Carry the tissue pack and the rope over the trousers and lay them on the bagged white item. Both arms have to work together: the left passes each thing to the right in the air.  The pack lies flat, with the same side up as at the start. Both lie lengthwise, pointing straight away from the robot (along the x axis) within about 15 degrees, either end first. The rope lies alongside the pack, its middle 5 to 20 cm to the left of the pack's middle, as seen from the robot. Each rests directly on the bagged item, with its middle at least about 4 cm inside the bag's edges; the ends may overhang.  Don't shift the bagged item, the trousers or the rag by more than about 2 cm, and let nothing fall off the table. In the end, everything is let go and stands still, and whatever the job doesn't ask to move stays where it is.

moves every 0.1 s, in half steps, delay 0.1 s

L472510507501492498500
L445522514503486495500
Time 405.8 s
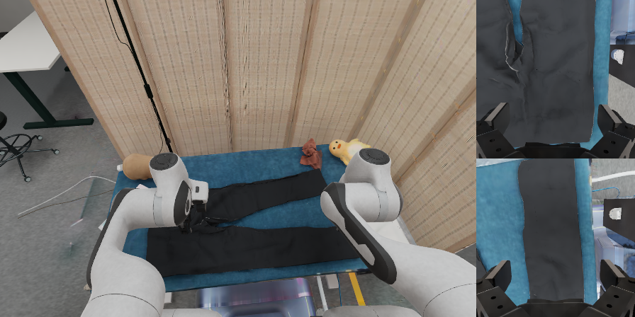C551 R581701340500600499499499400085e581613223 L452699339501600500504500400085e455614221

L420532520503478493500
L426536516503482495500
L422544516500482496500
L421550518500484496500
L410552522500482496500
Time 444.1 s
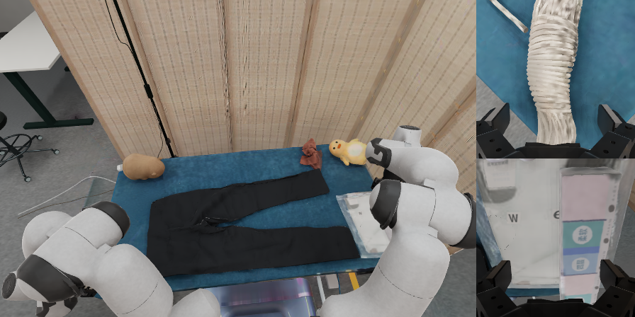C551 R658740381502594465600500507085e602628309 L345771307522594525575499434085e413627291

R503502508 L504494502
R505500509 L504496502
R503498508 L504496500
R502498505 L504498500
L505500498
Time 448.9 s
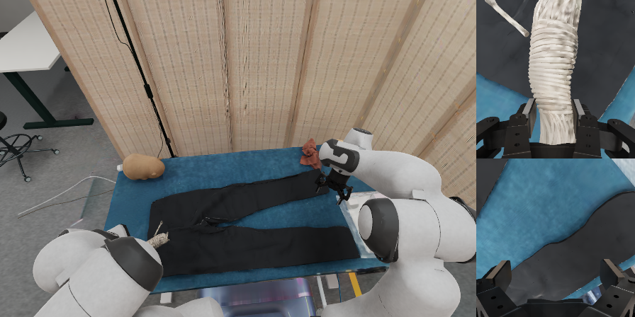C551 R590734378480594472577497436085e585614293 L395747327530593520556499417034e442607261

R431484477505522504500 L569490528500506504490
R425484476505526504500 L580490533498508504490
R437484475505522504500 L562490527498506504490
R435484474505522504500 L566490529500506504490
R433482473505522504500 L568490530500508504490
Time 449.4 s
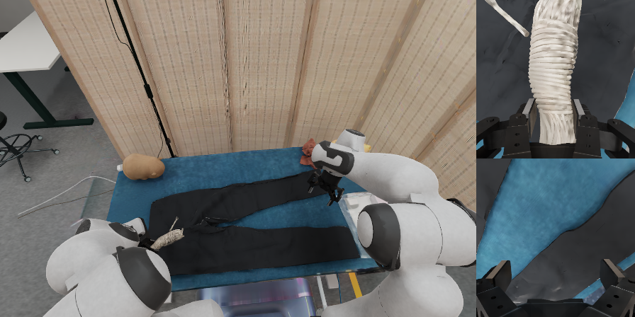C551 R580733377478594474570497428085e583613290 L409746332532593517550499414034e446606258

R429482473505524504500 L578490532500508504490
R439484474505520504500 L562490527500506504490
R438484473504520506500 L568490530502504505490
R436484472504522506500 L571490533503506504490
R430484474504526506500 L582490536504506502490
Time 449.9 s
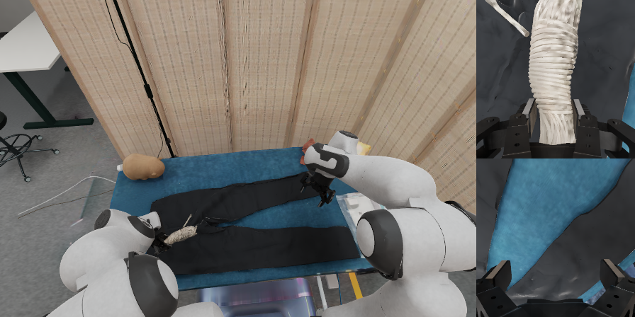C551 R571732376475594477562498422085e581611287 L422745337532594514543499410034e448606256

R443484476505522504500 L567490531
R439484474503522504500 L570490535503502499490
R438482473503522504500 L576490536503502499490
R431482472505524504500 L585490540503504499490
R444484474505520504500 L570490535
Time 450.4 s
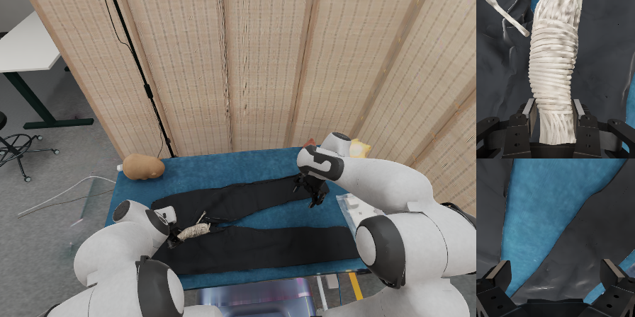C551 R561731375473594480554498416085e579610285 L435744341532594511536499407034e450606256

R443484471505522504500 L573490538504502500490
R441484470503524504500 L575490542504504500490
R436484472503526504500 L584488546503504499490
R446484473503520504500 L569490541
R445484472503520504500 L574490545503502499490
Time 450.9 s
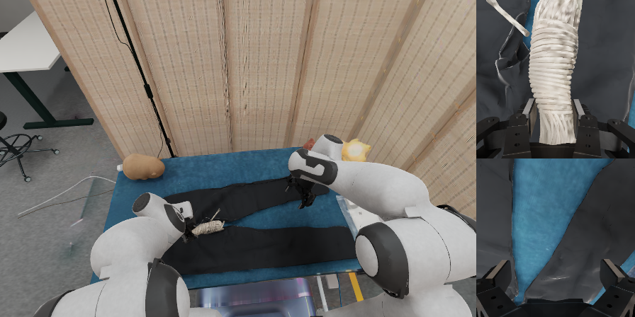C551 R551730374471594484544498410085e577610282 L449744346532594509529499404034e452606257

R443484471502522505500 L576490549504504497490
R438484473504526506500 L585492555502506496490
R449486472505520504500 L570496548
R449486472503522504500 L573500552499502497490
R446484470503522504500 L577504553498504499490
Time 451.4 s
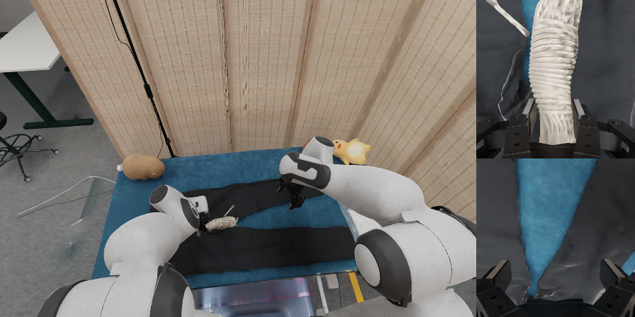C551 R542729374469594487535499406085e576609280 L463741350533594508522501402034e453606258

R440484472503526504500 L587506559498506499490
R451484473503520504500 L573510552
R449484472503522504500 L578510554497502496490
R449484472503522504500 L582512556497502496490
R446486473503524504500 L587510559497504496490
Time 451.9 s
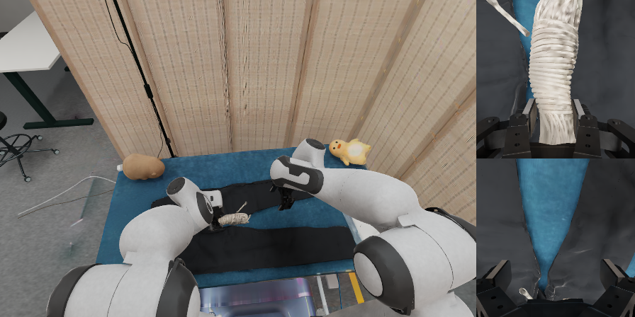C551 R532728373469594490526499403085e574609278 L476739355533594506515501401034e455606262

R455486473503520504500 L577510553
R460486472502520505500 L571510551497502496490
R467488471502518505500 L562512547497500496490
R472488474503518504500 L557510544497500496490
R475488473501516503500 L552510540
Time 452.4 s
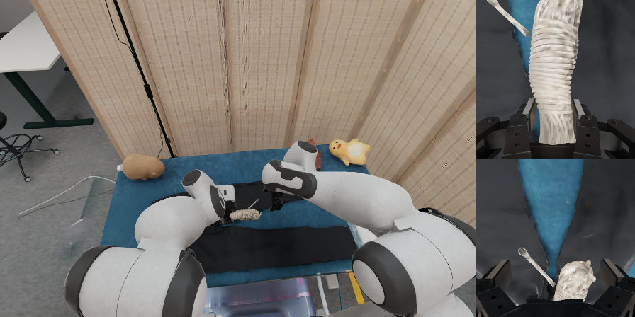C551 R524727372468594494517499401085e573609277 L487739361533594504509501400034e458607267

R479488475501514503500 L547510537496498498490
R483488474501512503500 L540510532
R487488476503512504500 L537510530496498498490
R487488476503510504500 L533512529
R487488476503510504500 L531512528
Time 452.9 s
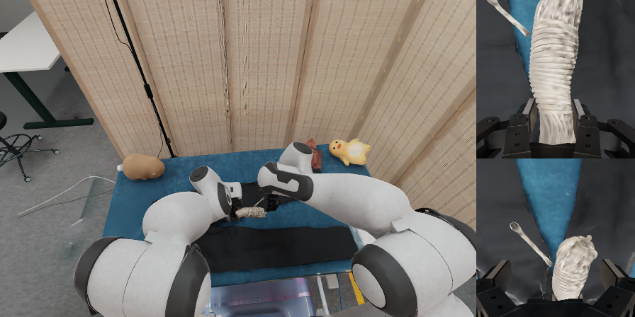C551 R521727372468595495512499401085e572608277 L493738363534594503506501400034e459607270

R487490476503510504500 L531512528496498498490
R490490475503510504500 L528512526
R494490475500510504500 L524512524
R498490477500508504500 L518512522
R499490478501508503500 L515512520
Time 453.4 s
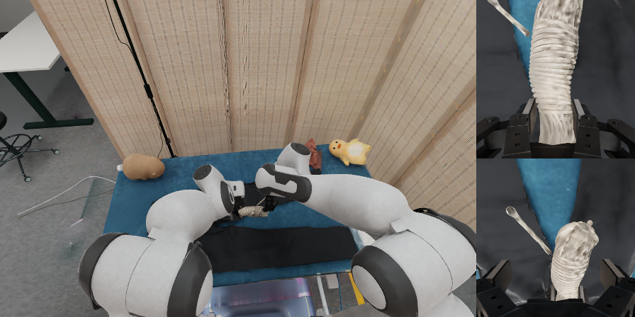C551 R519726372468594496511499401085e572608276 L495738365534594503505501400034e460608272

R499490478501506503500 L512510517
R499490478501506503500 L509508513
R501492478503506504500 L504504506
R501494483 L501500503
R502496490 L498496499
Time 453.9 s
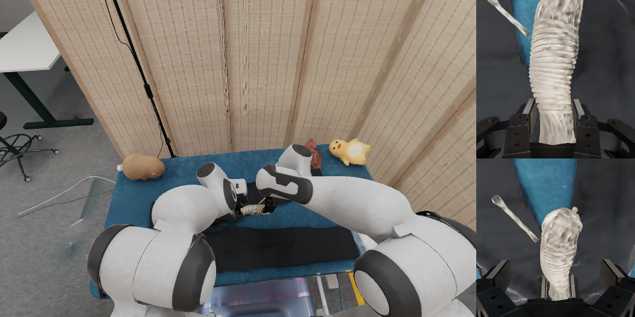C551 R519726370466594497508500400085e572608275 L498740367534594502507499400034e461609276

R500498496 L497494496
L497494496
R497502505 L497494496
R497504505 L497494496
R497504505 L500494496
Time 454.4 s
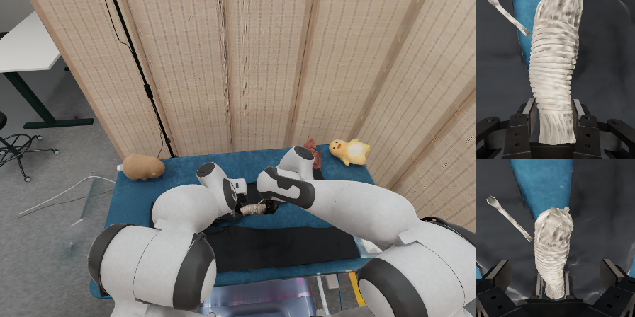C551 R519725368466594498507501400085e573607272 L497740367534594502507499400034e461609277

R497504505 L500494496
R497504505 L500494496
R497504505 L500494496
R497504505 L498496495
R497504505 L498498495
R497504505 L498500495
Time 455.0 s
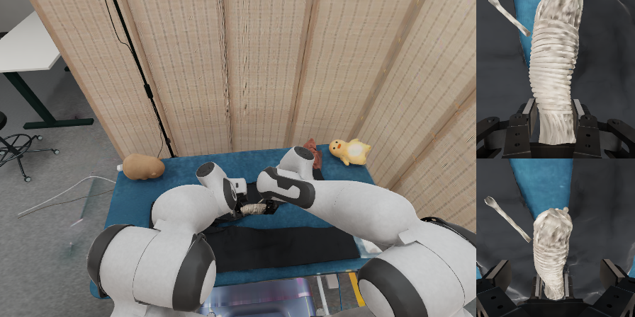C551 R519725368466594498507501400085e573607272 L498740368534594502507500400034e461609276

R497504505 L497502492
R497504505 L497502492
R497502505 L498502495
R497500505
R490520507
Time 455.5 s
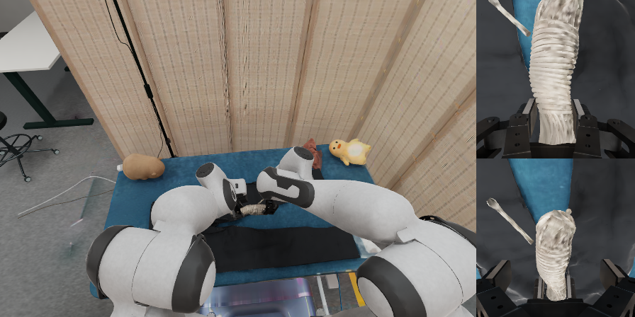C551 R519725368466594498507500400085e572608273 L497740367534594502507499400034e461608276

R486538507
R482550505
R486542502
R487538500
R488528501
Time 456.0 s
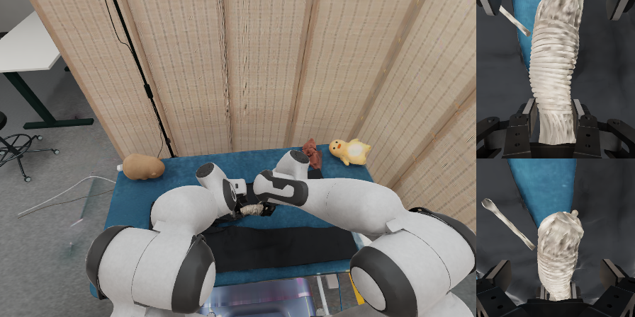C551 R517732369466594498506500400085e571609277 L497740367534594502507499400034e460608276

R491522500
R491520500
R492518498
R492518498
R494516499
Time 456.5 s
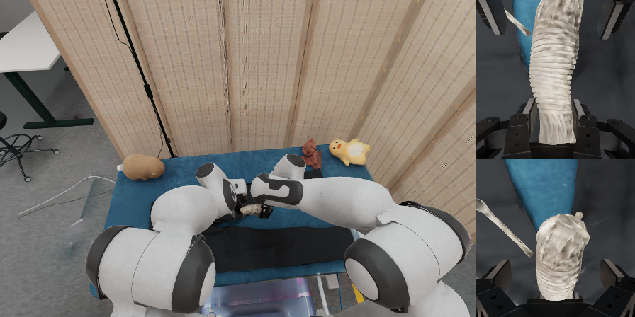C551 R515736369466594498505500400085e570610281 L497740367534594502507500400034e460608276

R494516499
R496510500
R497506501
hold
hold
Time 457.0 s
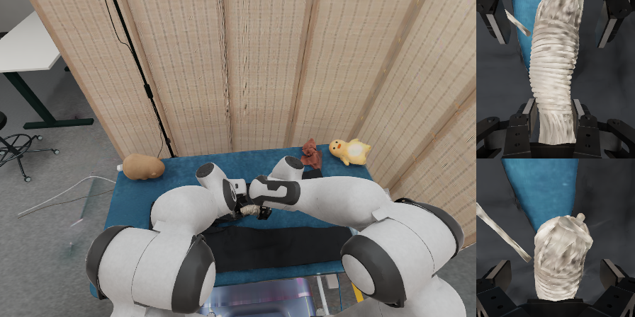C551 R514739369466594498505499400085e569611283 L497740367534594502507500400034e460608276

hold
hold
hold
hold
R501498498500498500460
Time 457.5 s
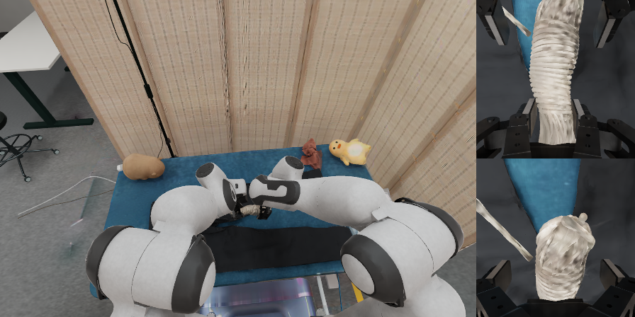C551 R514739369466594498507500400085e569611283 L497740367534594502507500400034e460608276

R501498498500500500460
R501498498500500500460
R501498498500500500460
R501498498500500500460
R504498500500500500460 L506500496
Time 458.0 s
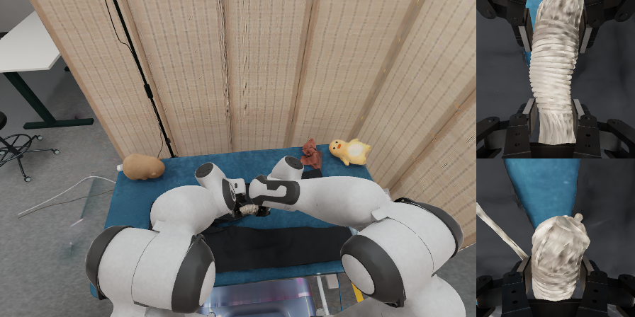C551 R513739369466594497508500400042e569611283 L496740367534594503508500400034e460608276

R504498502500500500461 L507500494
R504498502500500500461 L506500496
R504498502500500500461 L506500496
R504498502 L506500496
R504498502 L506500496
R504498502 L506500496
R504498502 L506500496
R504498502 L506500496
L506500496
L506500496
L504500495
L504500495
L504500495
L504500497
L504500497
L504500497
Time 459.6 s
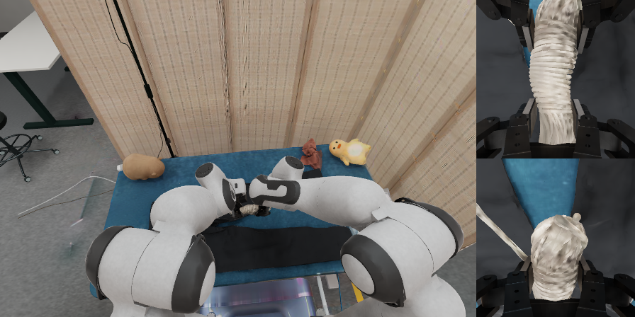C551 R514739369466594497507499400039e569611283 L497740367534594503507500400034e460608276

L504500497
L504500497
L504500497
L504500497
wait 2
L504500497500500500540
L504500497500500500540
L504500497500500500540
L499500502502500501540
L491498509504498502532
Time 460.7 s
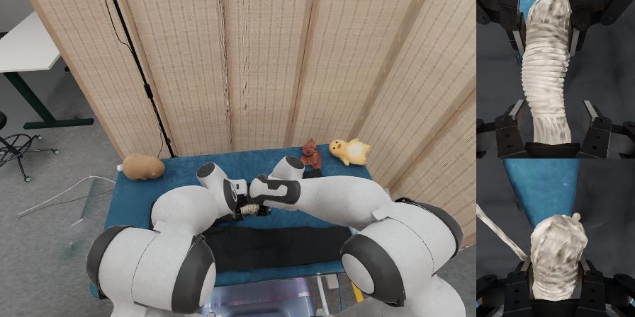C551 R514739369466594497508500400039e569611283 L499740366535594500505498400059e461608275

R497498496 L485498513504496502520
R498500495 L483498512504494502508
R498500495 L483498512504494502500
R498500495 L484500510
R498500495 L489500506
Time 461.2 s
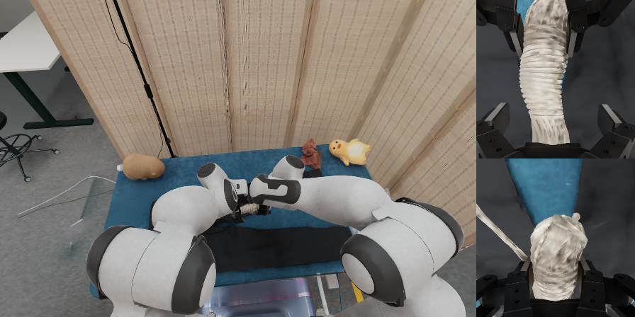C551 R514739370465594498508500400039e569611283 L498740366534594501506499400085e461608275

R498500495 L495502502
R498500495
R500500496
hold
hold
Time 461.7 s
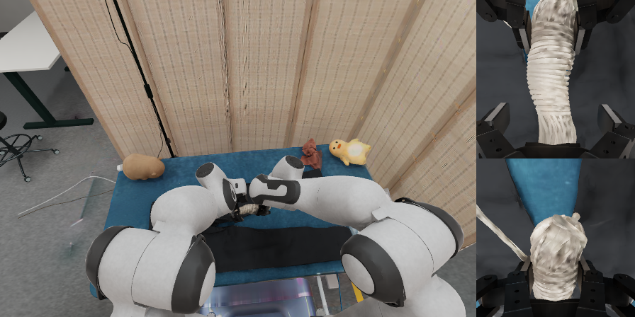C551 R514739369465594498508500400039e569611283 L497739367534594503507500400085e460608275

hold
L491474496
L480446495
L469418495
L468426492
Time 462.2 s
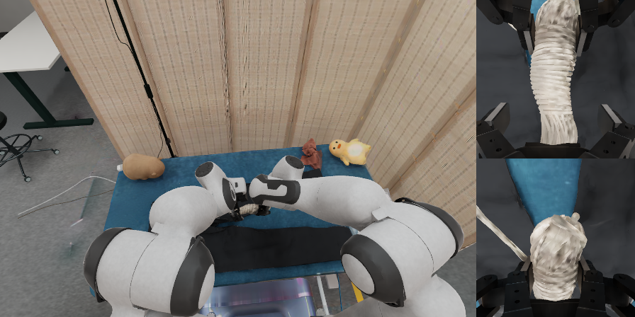C551 R514739369465594498508500400038e569611283 L497737368535594504509501400085e460608273

R532502497500492500490 L457422489
R562502500500482500490 L447426486
R590502502500474500490 L439426485496504503500
R582498503500476500490 L447442486496504503500
R587496503501474498490 L440444487496504503500
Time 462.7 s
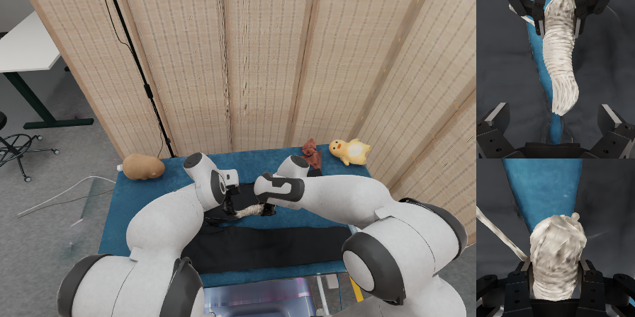C551 R520740369465594495514500401038e571611284 L490723367536593504509501400085e457606263

R589496499501470498490 L433444488496504505500
R597498497502466496490 L424442489496506505500
R582498499502472496490 L435450492496504505500
R589498499502472496490 L456464495498506504500
R591498498502468496490 L478480496498506504500
